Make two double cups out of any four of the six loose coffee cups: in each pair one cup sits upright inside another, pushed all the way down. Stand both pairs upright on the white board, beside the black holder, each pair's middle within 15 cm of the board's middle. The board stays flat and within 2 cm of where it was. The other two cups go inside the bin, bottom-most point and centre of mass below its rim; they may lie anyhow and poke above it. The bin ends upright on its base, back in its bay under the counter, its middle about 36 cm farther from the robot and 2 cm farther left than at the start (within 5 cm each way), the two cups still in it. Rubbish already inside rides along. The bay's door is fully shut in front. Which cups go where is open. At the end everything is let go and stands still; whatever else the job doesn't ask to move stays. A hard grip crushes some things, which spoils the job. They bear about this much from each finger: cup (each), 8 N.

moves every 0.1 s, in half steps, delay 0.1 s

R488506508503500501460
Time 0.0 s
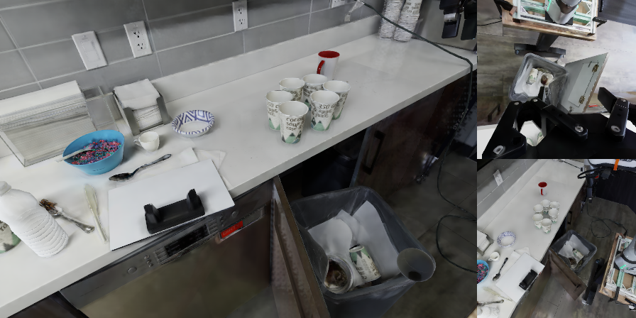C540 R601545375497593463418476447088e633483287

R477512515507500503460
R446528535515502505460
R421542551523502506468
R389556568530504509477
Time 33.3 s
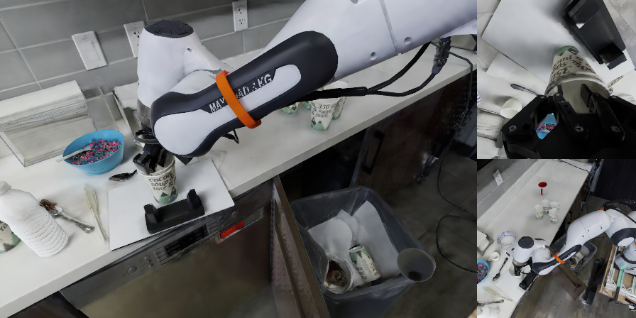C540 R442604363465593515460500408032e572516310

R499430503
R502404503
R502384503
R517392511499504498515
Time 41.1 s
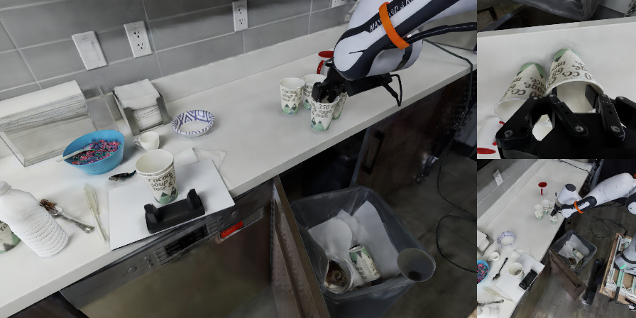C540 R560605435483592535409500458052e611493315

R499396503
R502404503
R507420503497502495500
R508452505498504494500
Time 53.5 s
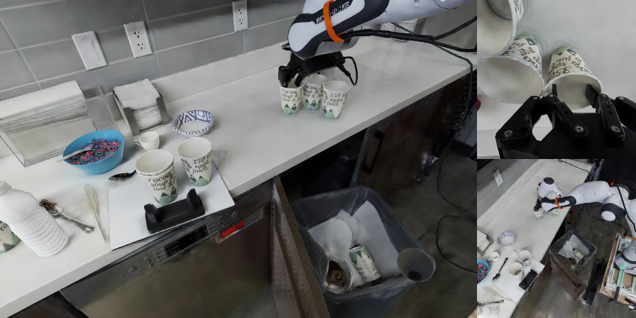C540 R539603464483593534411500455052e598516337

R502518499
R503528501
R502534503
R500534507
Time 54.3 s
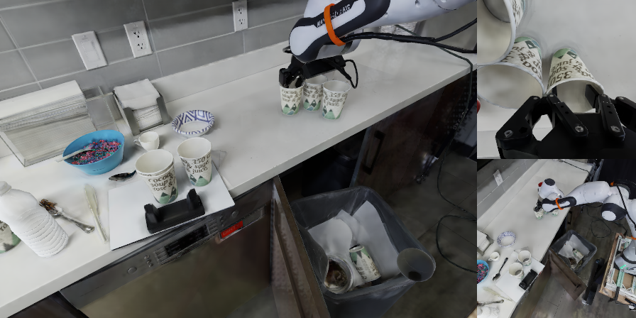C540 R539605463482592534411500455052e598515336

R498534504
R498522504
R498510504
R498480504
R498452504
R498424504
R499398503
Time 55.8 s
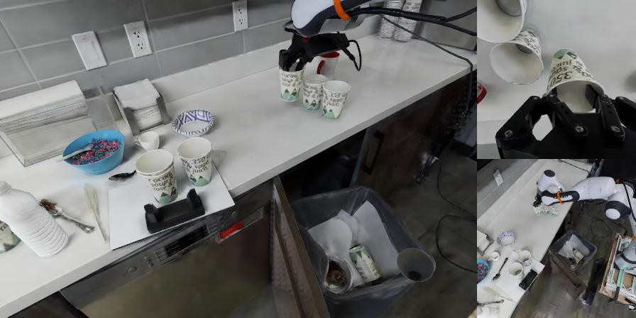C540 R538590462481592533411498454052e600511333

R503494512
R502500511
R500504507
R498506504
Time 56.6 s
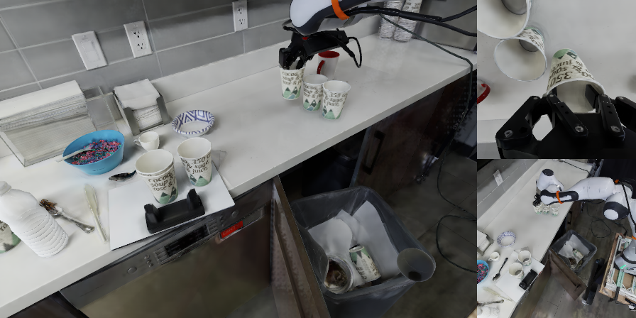C540 R539590464484593533411500455052e599512335

hold
hold
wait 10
R501502497
R501502497
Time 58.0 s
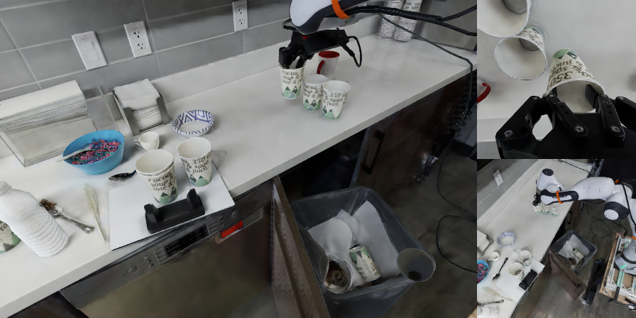C540 R539589464484593534411500455052e599512334

R501502497
R493498486498498501500
R484494475498496501500
R460480450498490501500
R441470428500486500500
R417456402500482500500
R403448382500478500500
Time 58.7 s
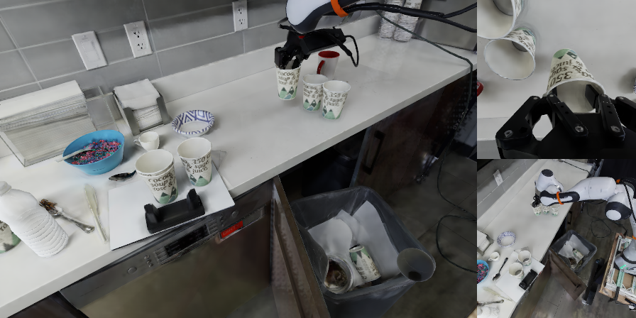C540 R533587458482593533412500452052e598509331

R399446370500476500500
R400446365498476501500
R402452365498478501500
R406456368500478500500
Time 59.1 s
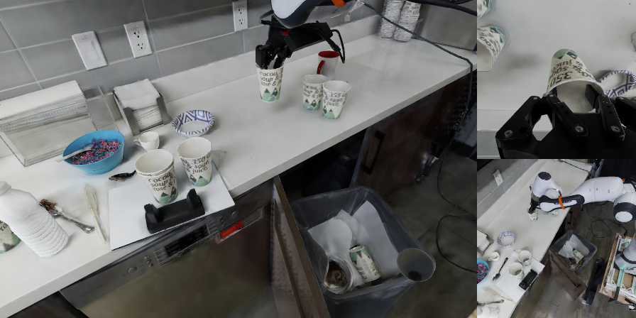C540 R516578440478593530419500441052e597503322

R405466369500478500500
R403474370500476500500
R399484370499476498500
R398490373499476498500
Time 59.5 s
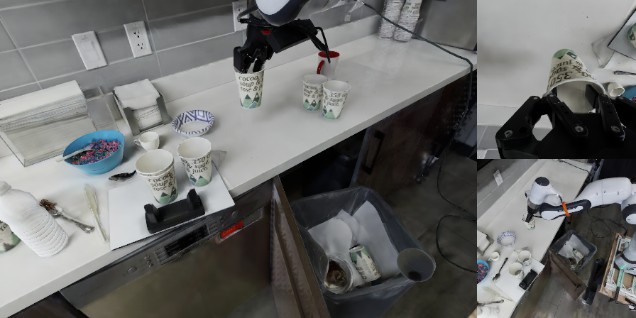C540 R498573417474593527428499430052e596498314

R396494374500476500500
R395498375500474500500
R395500375502474499500
R393498376502476499500
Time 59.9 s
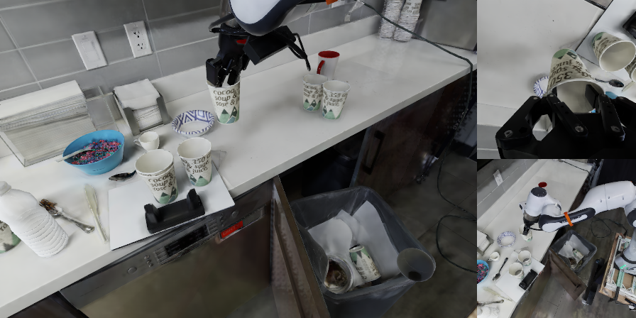C540 R483572399471593523437499422052e594497309

R401498388503478501500
R408498403501480502500
R428498434501484502500
R443498461501490502500
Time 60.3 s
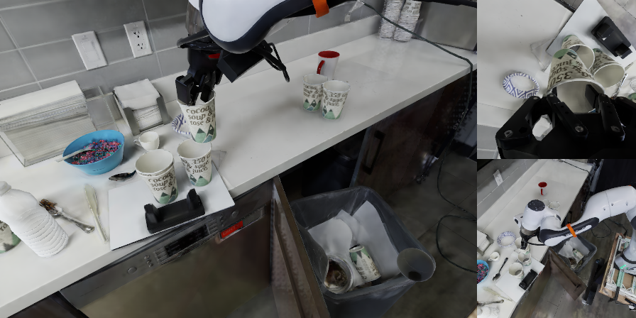C540 R469572379469593519447500415052e592497305

R459498489
R470498505
R474500512
R475500514
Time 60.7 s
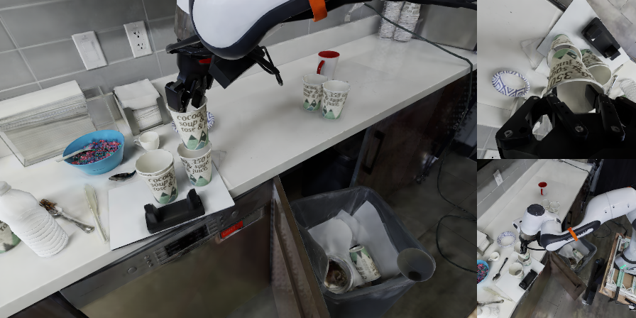C540 R466572375468593519450500413052e591497304

R475500514
R475500514
R479500511
R482498509
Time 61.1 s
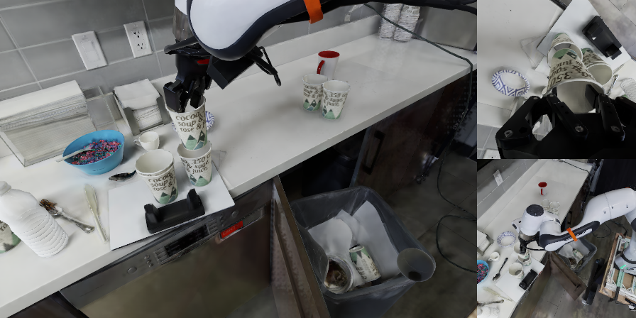C540 R465572375468593519450500413052e590498305

R490496507
R496494505
R502494503
R504496499
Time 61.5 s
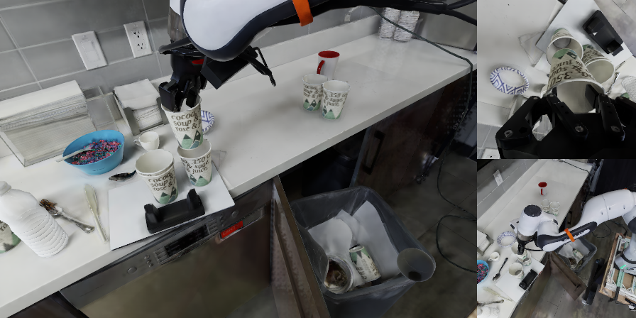C540 R463572376467593519450500413052e588499306

R506498498
R505500497
R505500497
R505500497
R505500497
R505500497
R505500497
R505500497
R505500497
R505500497
R505500497
R505500497
hold
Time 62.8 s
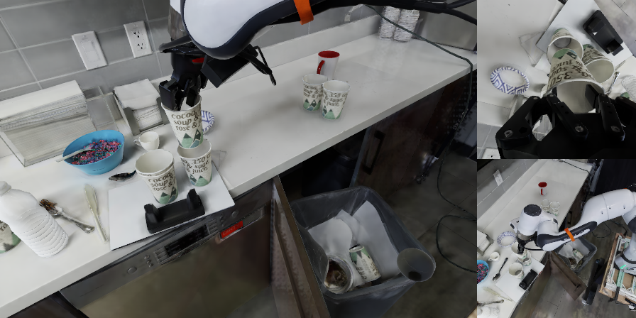C540 R463572377467593519450500414052e588499306

hold
hold
hold
hold
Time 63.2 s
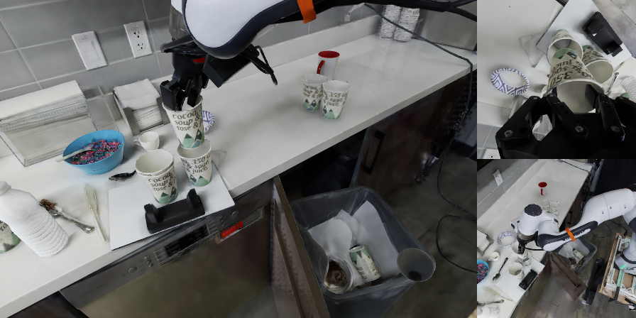C540 R464572376468593519450500413052e589499306

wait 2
R498514501
R500530500
R498558501
R495580503
R490598507
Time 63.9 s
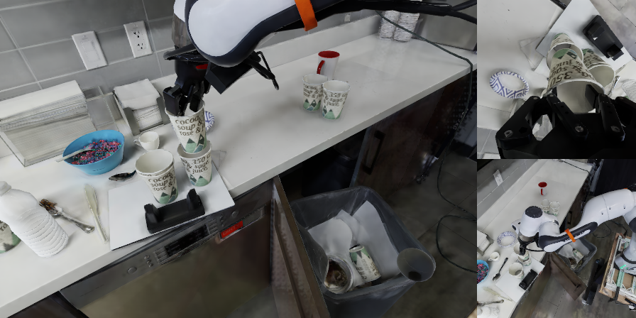C540 R465576375469593518450500413052e589499306

R487610509
R484608513
R484602513
R486582512
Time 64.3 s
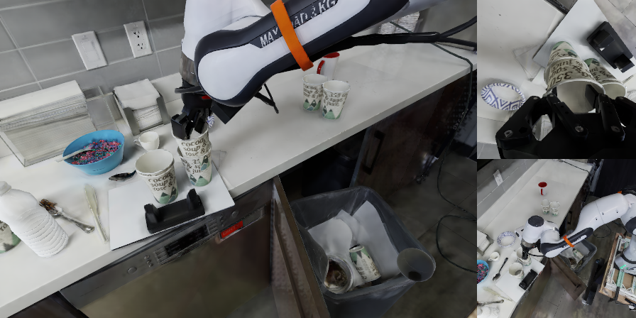C540 R465591375469593518450500413052e586501307

R490564511
R492550510
R493542512
R493530512
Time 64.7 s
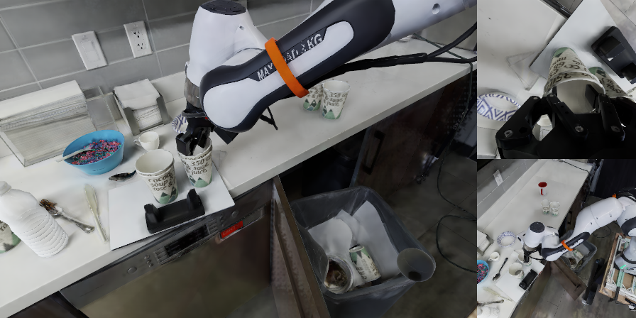C540 R465601375469593518451500413052e584504309

R492520513
R495518510
R495518510
R495518510
R495518510
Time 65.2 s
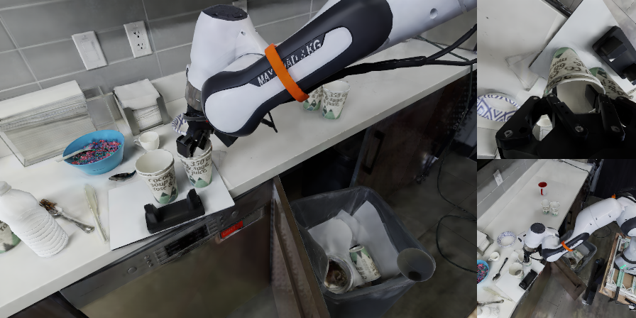C540 R464602375468593518451500413052e583504309

R497516509500502500487
R497516507500500500487
R496512505500500500490
R498506504
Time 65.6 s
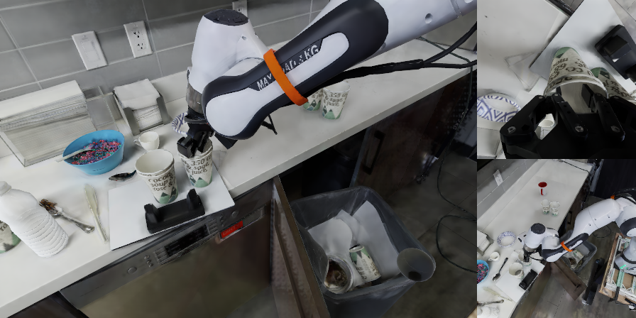C540 R464603376467593519450500413040e583505310

R498504501
R498504501
R498504501
R498504501
R498504501
R498504501
R498504501
R498504501
R498504501
R498504501
R498504501
R498504501
R498504501
R498504501
R498504501
R497490502499500498485
R495476503499500498485
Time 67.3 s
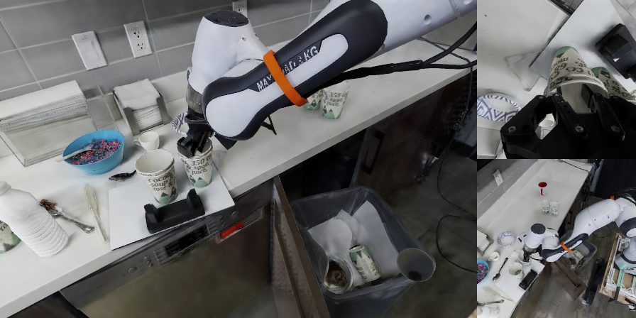C540 R464604376467592519450500413038e583505310

R493454504499500498487
R490428507
R494404506
R501382504
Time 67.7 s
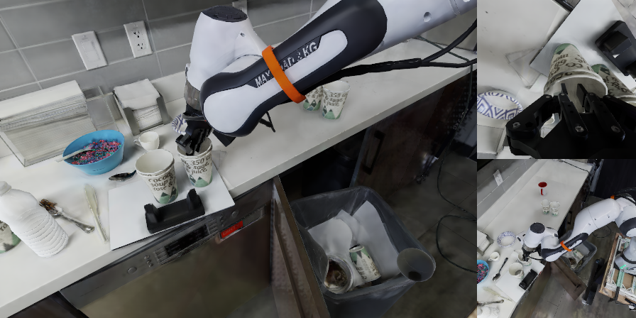C540 R463600377467592519450500413024e583504309

R518386510499502498515
R534398516498506497515
R564428532498510497512
R587452546496516498500
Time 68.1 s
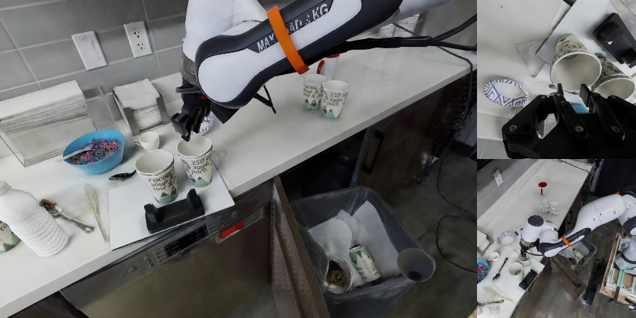C540 R464589379467592520449501414037e586502308

R617470562496520498500
R644480571494524499500
R656480575496526501500
R660478572495528503500
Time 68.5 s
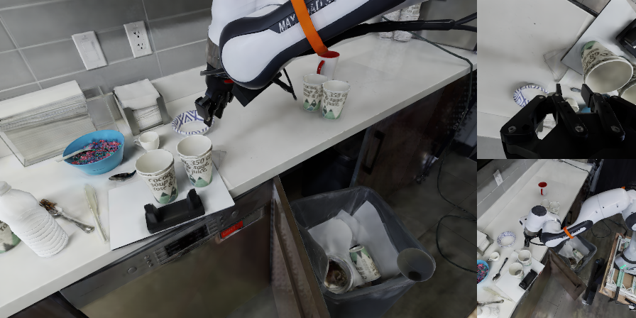C540 R480588392472593524440502420039e592499309

R657476569496528505500
R654478567497528507500
R651478566497526507500
R648478566497526507500
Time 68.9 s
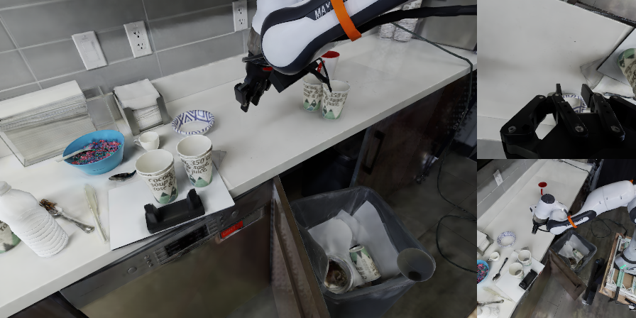C540 R504588408477593528429503430039e599495309

R645478568497526507500
R644478571497526507500
R641480573498524508500
R640480576498524508500
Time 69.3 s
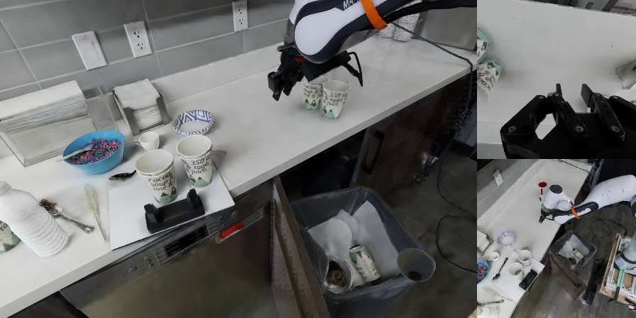C540 R527589422482593531419503442039e605493311

R639480577498524508500
R637480578498524508500
R632480578500522507500
R629482580500522507500
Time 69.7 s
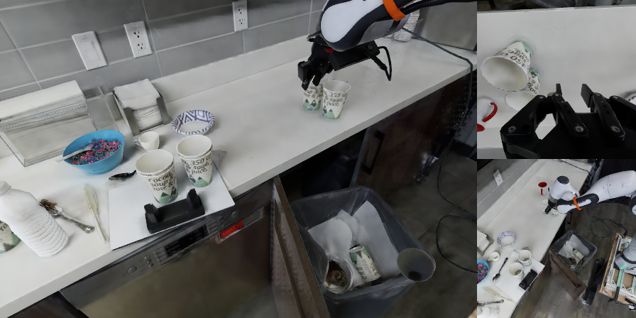C540 R551589436486593534411503455039e610492313

R609488575500520507500
R588492572500518507500
R556508559500512507500
R532522549502506506500
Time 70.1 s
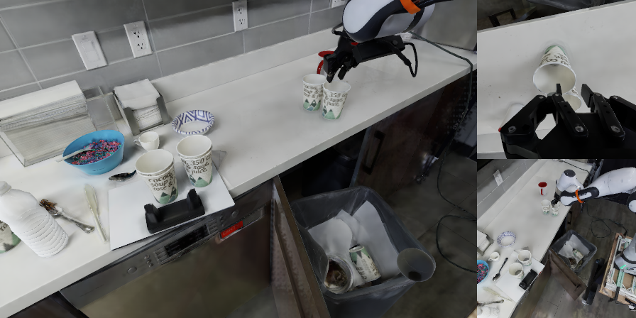C540 R572590446490593535406502467039e613493316

R509530535
R495530525
R488514518502498506500
R485496514502496506500
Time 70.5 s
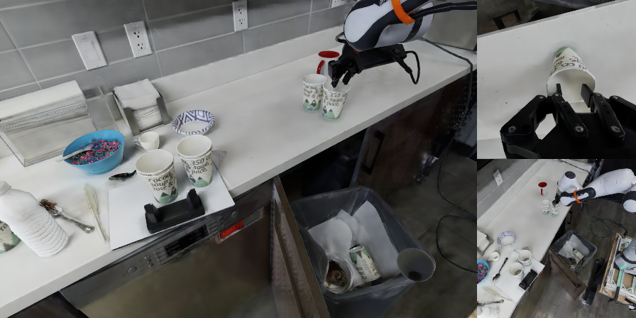C540 R576598450491593535405502470039e612496320

R486482512502496506500
R486476512502496506500
R486474512502496506500
R485476510500496507500
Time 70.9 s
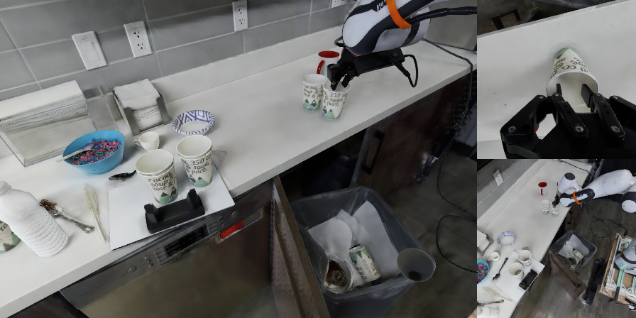C540 R576599450491593535405502469039e611496321

R488480508501498504500
R492486503
R496494498
R497500495
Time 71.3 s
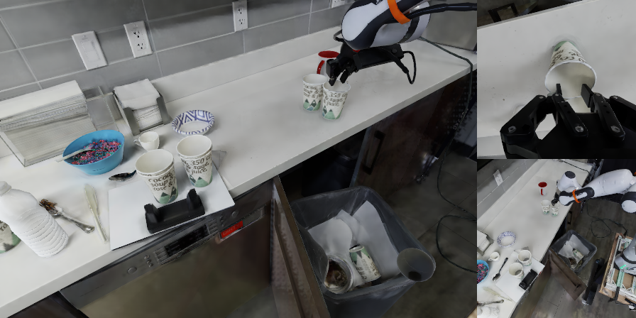C540 R575596452489592537405501469039e611496321

R498502494
R498502494
hold
hold
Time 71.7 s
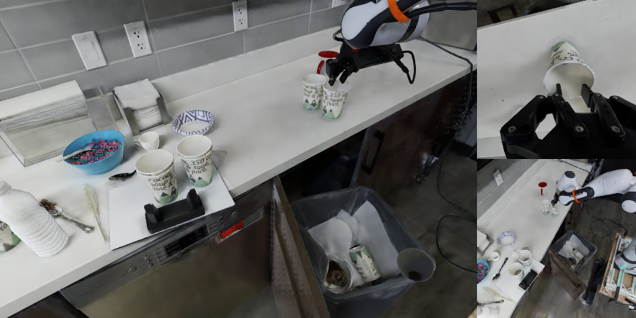C540 R574596451489593536405501468039e611496321

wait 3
R501512502
R501528502
R502542503
R502554506
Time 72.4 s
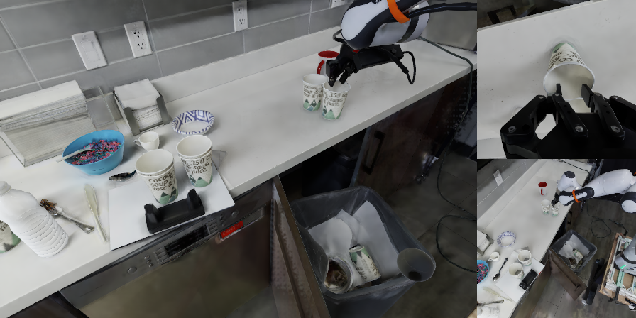C540 R574597451489593535405500468039e611497322

R502544506
R501528509
R499514510506500501513
R498506508506500501513
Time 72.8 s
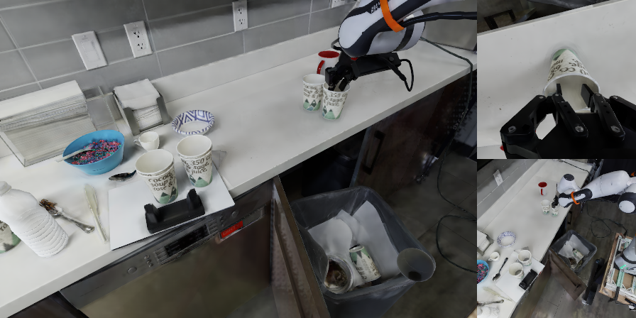C540 R575603451489594533405500469040e610498324

R498504508506500501511
R498504508506498501500
R499504506
R501506502
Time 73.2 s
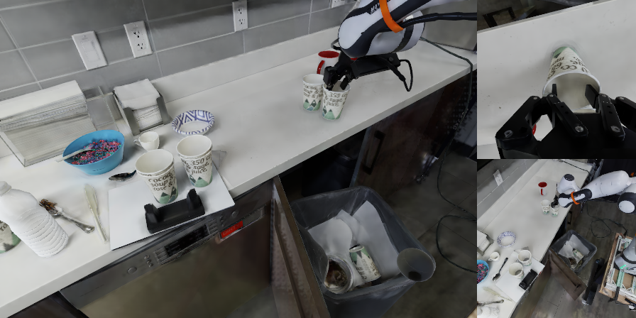C540 R574602451488593534405500468052e610498324

R502506499
R501504497
hold
hold
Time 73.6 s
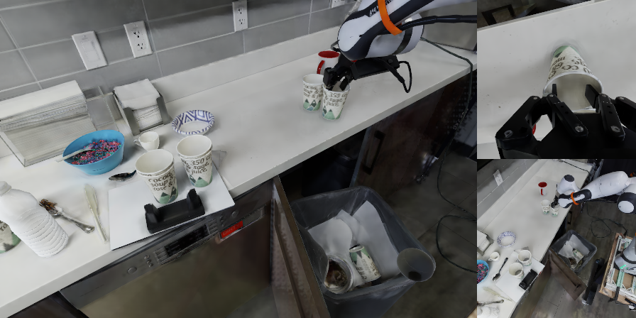C540 R574603452488593535405500468052e610499324

hold
R502506499
R502514499
R502522499
R500530500
R500532500
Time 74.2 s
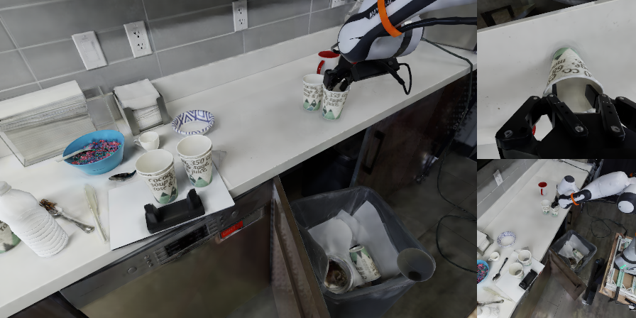C540 R575605452488593535405500468052e610499325

R498534501
R499530498
R501528497
R501526497
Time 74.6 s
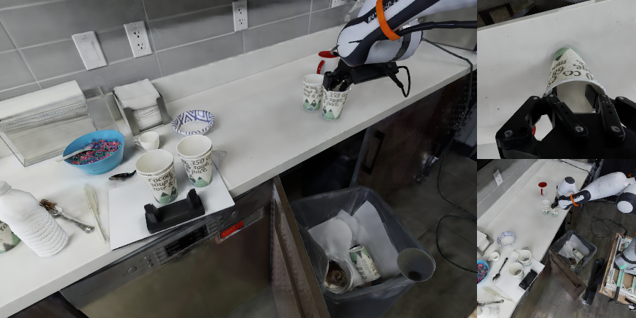C540 R574606452488592536405500468052e610500325

R499526496
R499512496
R499500496
R501472494
R501444494
R501414494
R501390494
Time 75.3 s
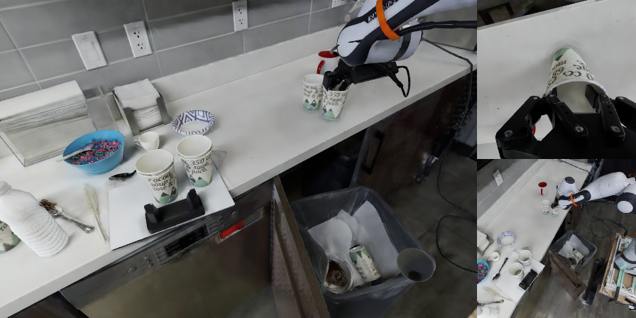C540 R574605452487592537405500468052e610499325

R504396495
R508412495
R511444495497502495500
R511468495496504493500
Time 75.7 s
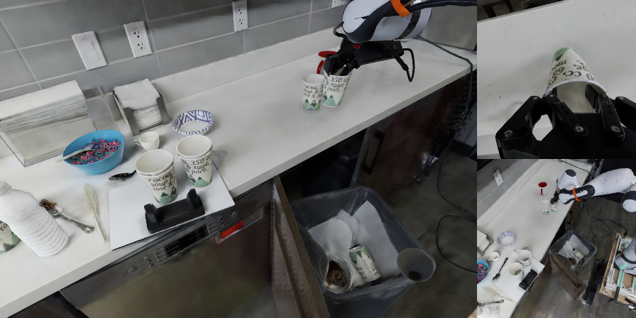C540 R573592452485592536406498467052e612496321

R511482498496504493500
R511486498497504492500
R510484501498504494500
R510484501498504494500
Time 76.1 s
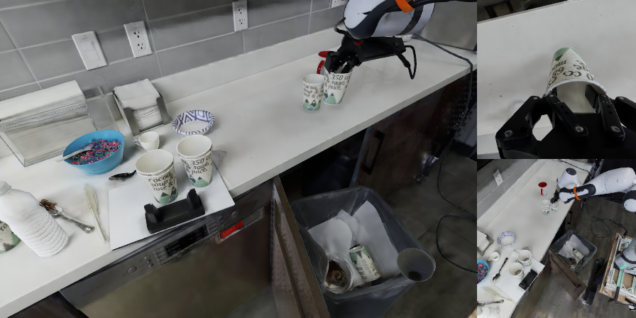C540 R573591452485592536406498467052e613495320

R507484500497504495500
R502486499
R499490498
R499496498
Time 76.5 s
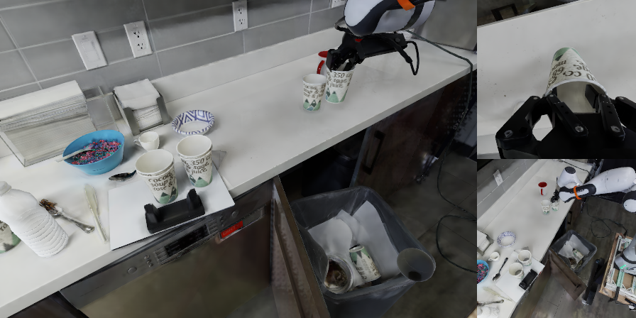C540 R574589452488593535405500468052e612495320

hold
hold
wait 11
R499502484500498500500
R499502469
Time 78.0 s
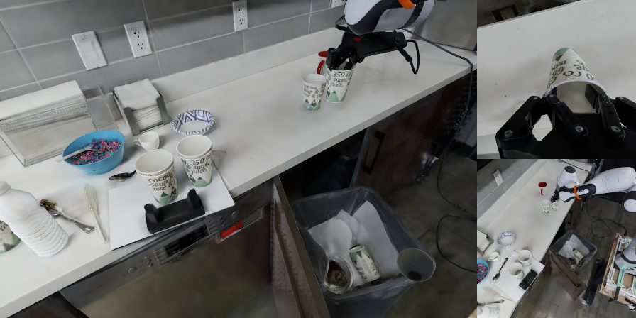C540 R574589452488593535405500469052e612495319

R498500432500492500500
R498494398500490500500
R498488358500486500500
R498486329500484500500
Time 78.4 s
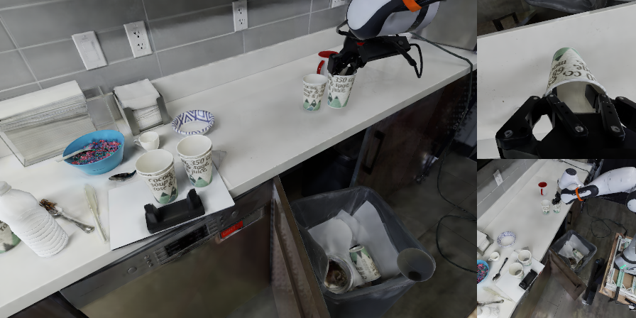C540 R574591444489594532406501466052e614492315

R499484309498484501500
R500484299498484501500
R499486298499484503500
R500488299499486503500
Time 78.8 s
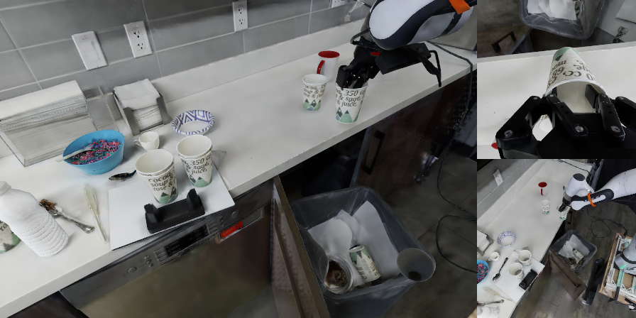C540 R574591419489595528409501458052e622485300

R502500313499486503500
R502510324499486503500
R502530346499486503500
R502544365501486502500
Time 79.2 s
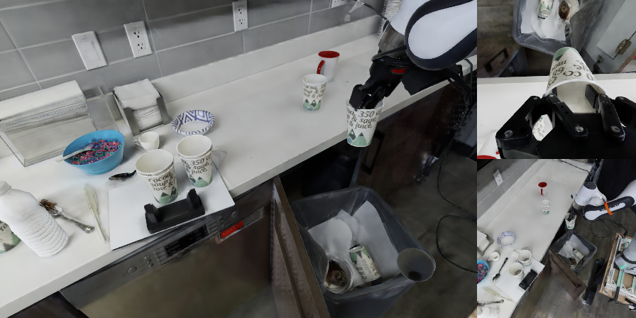C540 R574593393487596523413500451052e633482283

R501566392502490503500
R499582410504494502500
R496606436
R495622453
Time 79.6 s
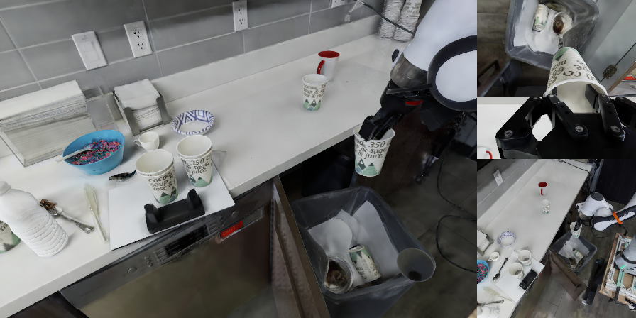C540 R575604375487597521416500446052e637483277

R494644476503502501500
R492664491
R489678505
R487688513500502500500
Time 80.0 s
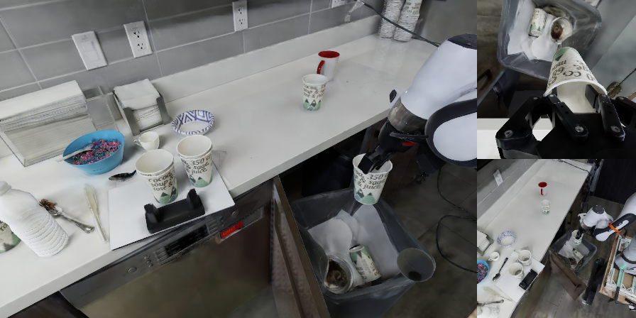C540 R576623369486597521416500446052e629483287

R488694518
R491698523497500499500
R491700530
R490702533
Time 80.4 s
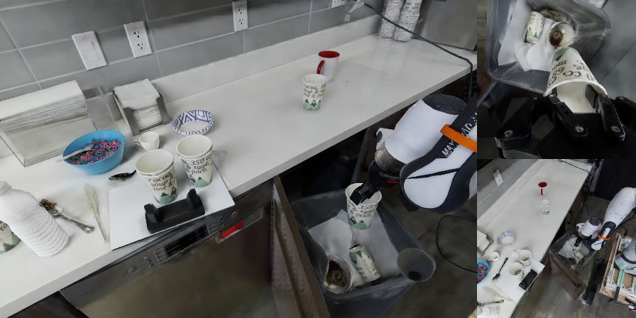C540 R575649367488597520416500446052e611492311

R488704532
R488706529501502502500e439698666
R487706528e453706643
R488704529503502501500
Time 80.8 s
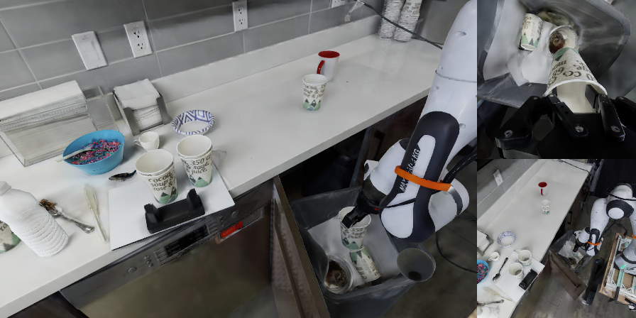C540 R575676367488598517416500446052e599514335

R490704528
R491702530
R493700529506502501500
R495696529
